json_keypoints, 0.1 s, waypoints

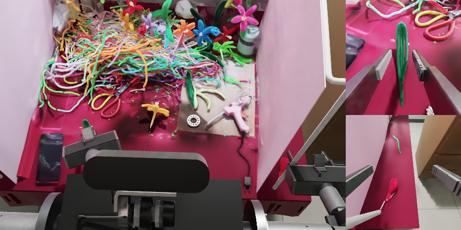R 315 -408 133, 78 -1 -62, 0 -100 2, 92. L 401 247 37, 67 28 -69, 38 -92 0, 33. Camera -122 -40 1166, 47 2 -88, 4 -100 0
{"right": {"points": [221.0, -406.2, 207.3, 315.1, -351.8, 131.6, 314.8, -463.8, 133.6]}, "left": {"points": [320.7, 213.8, 120.3, 410.9, 222.5, 37.2, 390.5, 271.9, 37.4]}}

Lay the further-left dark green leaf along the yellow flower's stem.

{"left": {"points": [329.1, 216.4, 108.4, 418.6, 225.8, 25.0, 399.2, 272.7, 24.9]}}
